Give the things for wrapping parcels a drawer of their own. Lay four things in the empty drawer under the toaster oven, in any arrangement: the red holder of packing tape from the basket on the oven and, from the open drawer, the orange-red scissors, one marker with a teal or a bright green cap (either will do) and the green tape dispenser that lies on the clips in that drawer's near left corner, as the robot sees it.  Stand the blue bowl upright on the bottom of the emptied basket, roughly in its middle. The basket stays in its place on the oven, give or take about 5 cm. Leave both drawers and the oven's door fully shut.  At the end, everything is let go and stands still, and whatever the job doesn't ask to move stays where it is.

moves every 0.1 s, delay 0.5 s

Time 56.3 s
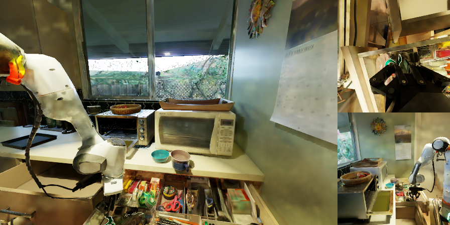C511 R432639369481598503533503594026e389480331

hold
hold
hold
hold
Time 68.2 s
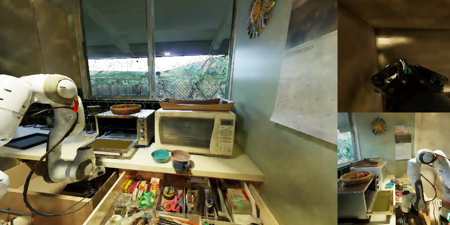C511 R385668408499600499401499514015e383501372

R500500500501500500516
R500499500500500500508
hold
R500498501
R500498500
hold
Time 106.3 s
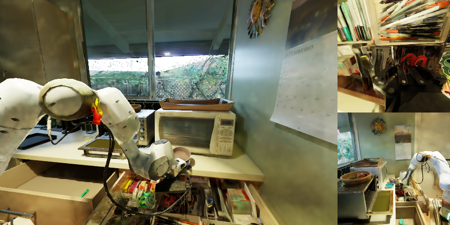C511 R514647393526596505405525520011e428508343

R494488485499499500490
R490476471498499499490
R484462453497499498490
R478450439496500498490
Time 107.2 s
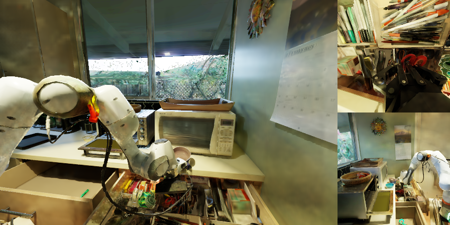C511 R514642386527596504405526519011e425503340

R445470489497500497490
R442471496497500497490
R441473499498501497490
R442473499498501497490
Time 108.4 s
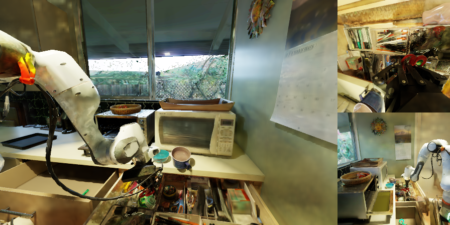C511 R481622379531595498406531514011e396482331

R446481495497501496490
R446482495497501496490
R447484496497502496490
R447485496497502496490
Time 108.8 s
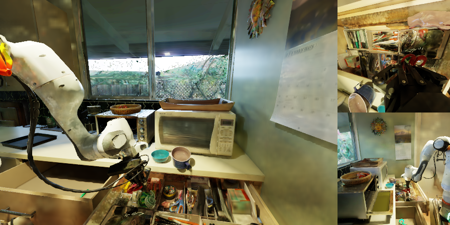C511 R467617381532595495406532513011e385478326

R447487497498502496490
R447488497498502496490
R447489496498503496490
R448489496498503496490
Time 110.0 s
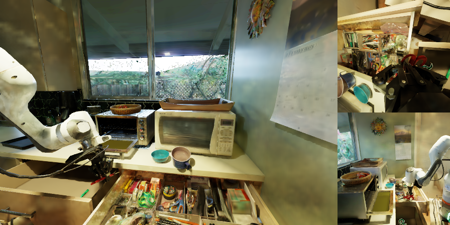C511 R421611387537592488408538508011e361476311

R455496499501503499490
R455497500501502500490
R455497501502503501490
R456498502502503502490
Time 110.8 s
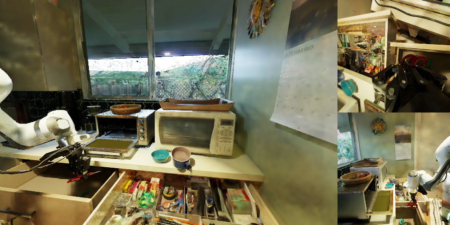C511 R391612389534593486407535507011e358477305

R454505505503503506490
R453507507503503506490
R452509508504503507490
R452510509504503507490
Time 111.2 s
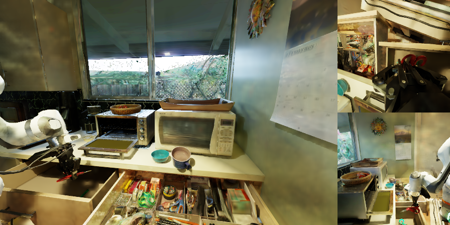C511 R377612391529595489405530508011e359477304

R453514510504504508490
R454518510504504508490
R460526512504504509490
R465533513504503509490
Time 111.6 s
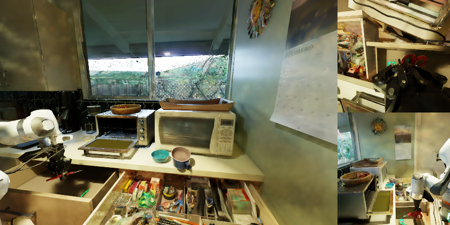C511 R363614392522597491403523510011e360477305

R477541514504503509490
R485547513503503509490
R494551514502503508490
R501552516502503507490
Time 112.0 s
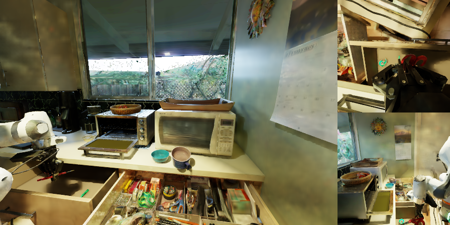C511 R348619395512599495401513511011e361476313

R504551520501503505490
R504550525501503504490
R503548529500503503490
R502547532500503502490
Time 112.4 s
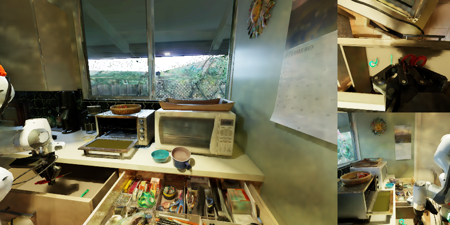C511 R343629399504600499401504512011e363477326

R500547530
R498546527
R497543520
R498539514
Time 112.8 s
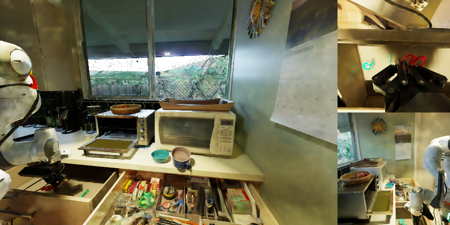C511 R346644405500600500401500513011e368484348

R498527508
R499523505
R499520503
R500518502
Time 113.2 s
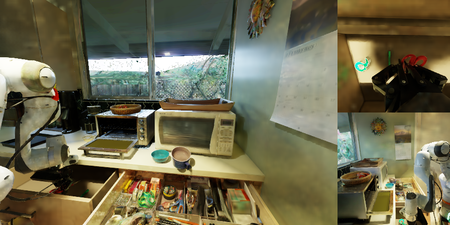C511 R346655412499600500401499514011e370492362

R500514501
R500513500
R501512499
R501512498
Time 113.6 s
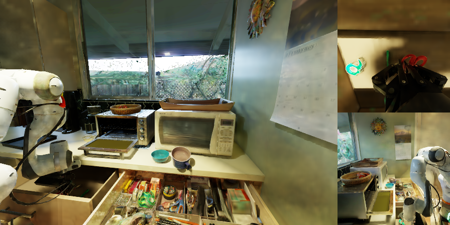C511 R346663414499600499401499514011e368499370

R501511498
R501511497
R501511497
R501510497
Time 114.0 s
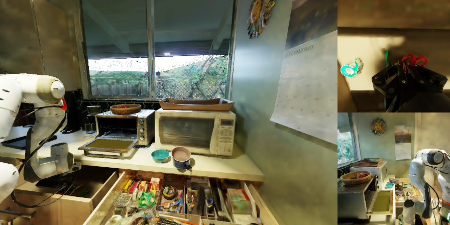C511 R345666415499600500401499514011e366501373

R501508497
R501506497
R501504497
R501503497
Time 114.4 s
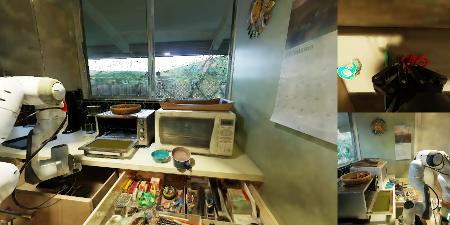C511 R345669415499600500401499514011e365503375

R502502497
R502502497
R501502497
R501501497
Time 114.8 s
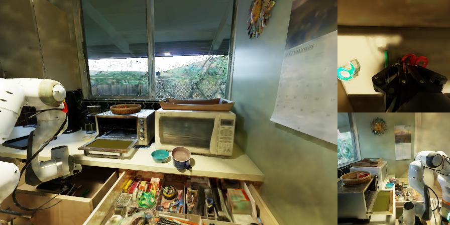C511 R345670415499600500401499514011e364504376

R500501498
hold
hold
hold
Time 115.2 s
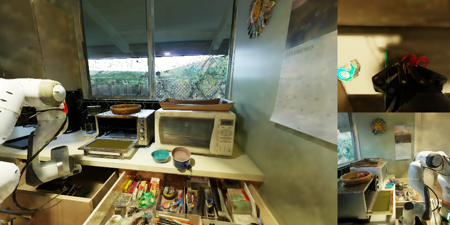C511 R346670414499600500401499514011e364505376

R500500499499500500514
R500500499499500500511
R500500499499500500511
hold
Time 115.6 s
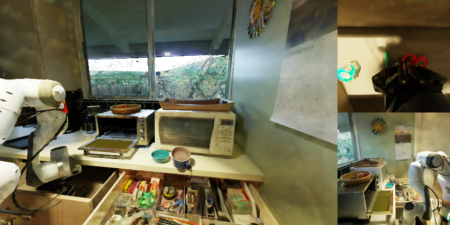C511 R346671414499600500401499515011e364505376

R500498501
R500497501
R501498501
R501498501
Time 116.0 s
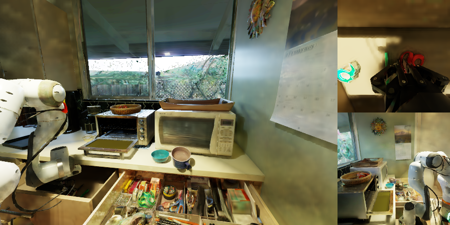C511 R346671414500600500401500515021e364505376

R501498501
R501498501
R501498501
R500487500
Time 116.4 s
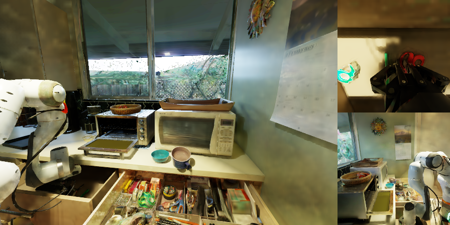C511 R345671414499600500401499515021e364505376

R500476500
R500467500
R502460499
R502455495
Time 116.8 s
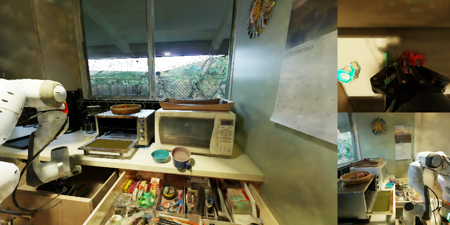C511 R346671414499600499401499515021e365504376

R503452493
R503440491
R504429490
R507420490501499498500
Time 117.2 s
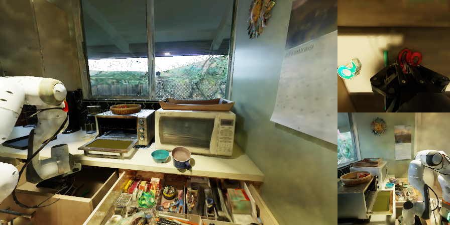C511 R345664416499600499401500515021e368500371

R511415489501499496500
R514413491502499495500
R515413493502499495500
R518415501503499495540
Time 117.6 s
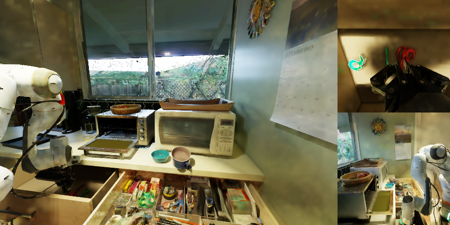C511 R344648416498600498401498515021e370489358

R521417508503499495540
R524422519504500496540
R525425528504500497540
R526429535504500499538
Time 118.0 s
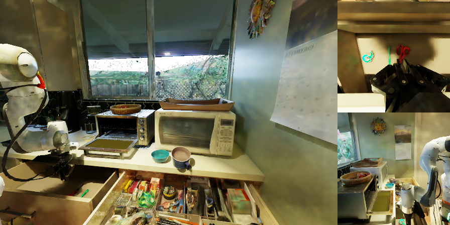C511 R347624416502600497401502515023e366480336

R527432539503500499528
R527434541503500499518
R527434542503500499509
R529434543503499498500
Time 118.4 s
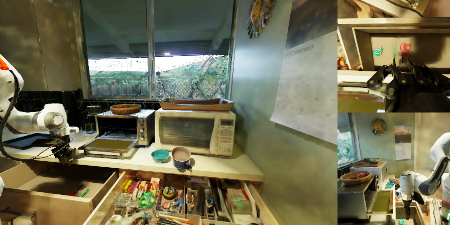C511 R353604419507600499401507514053e361476320

R530434544503499498500
R532436545503499498500
R532439547503499499500
R535442550504498500500
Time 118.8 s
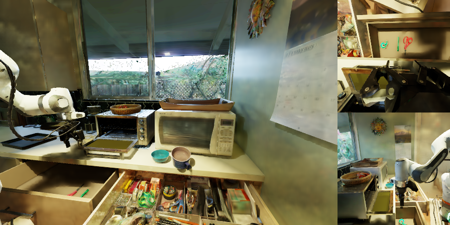C511 R361584429509600502402509516081e361476315

R537445553504498500500
R540449555505497501500
R541452556505497502500
R539460552505497503500
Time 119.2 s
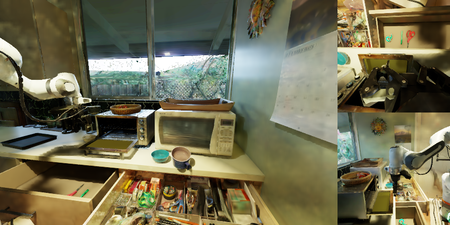C511 R371561440512599506402511516081e362476318

R537468548505497503500
R535475545506496503500
R534478543506496503500
R533480542506496504500
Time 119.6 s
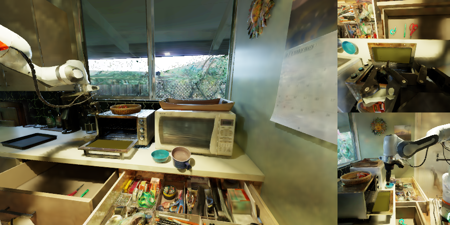C511 R380547450512599511402510515081e365476323

R533480542507496504500
R533481542507496505500
R532482543507496506500
R531485546507496506500
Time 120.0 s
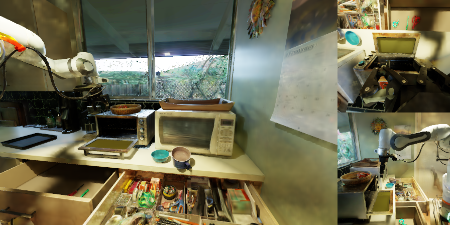C511 R391536461510598517401508512081e371477330

R529488549506496506500
R520495540504497505500
R515500541503498504500
R511504540503498503500
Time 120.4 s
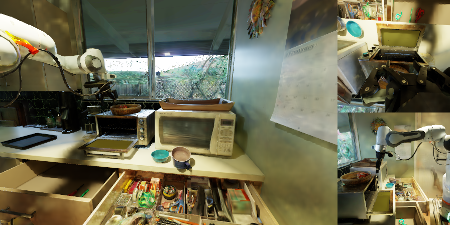C511 R400530469507597523401505509081e374479336

R510504540502498503500
R507505534502499502500
R505506532
R504507529
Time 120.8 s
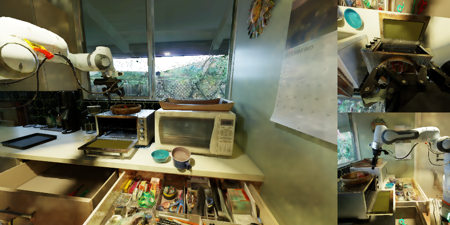C511 R407526479503596527400501507081e380482344

R503507527
R503507525
R504508524
R504508523
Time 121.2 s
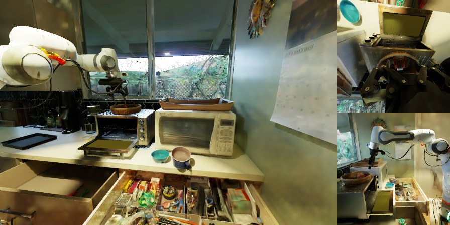C511 R409526485501596528400499506081e383485350

R504508522
R504508521
R503508518
R502508515
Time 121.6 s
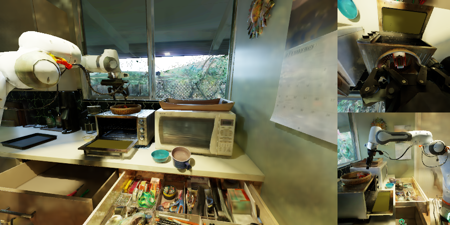C511 R409526489500596529400498505081e384488354

R502507513
R502507511
R502507511
R502507511
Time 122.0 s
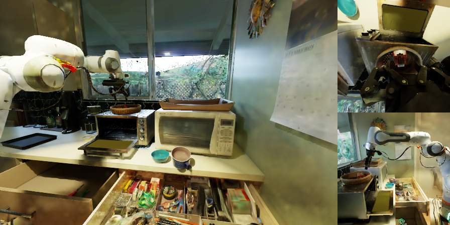C511 R410526491500596529400498505081e385489357

R501507510
R502505508
R502502505
R502499503
